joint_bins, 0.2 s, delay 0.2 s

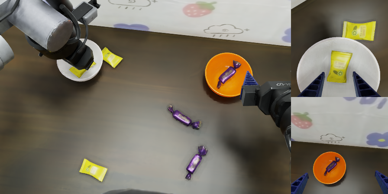R joints -12 -7 -6 -138 -14 88 -92, 442 -214 230, 80 13 -59, 15 -99 -1, 103. L joints -61 44 -55 -63 68 66 86, 501 214 55, 22 -11 -97, -45 -89 0, 46. Camera 133 4 880, 33 4 -94, 12 -99 0

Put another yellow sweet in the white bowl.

128 128 128 128 128 128 128 255 134 138 131 95 119 137 79 115
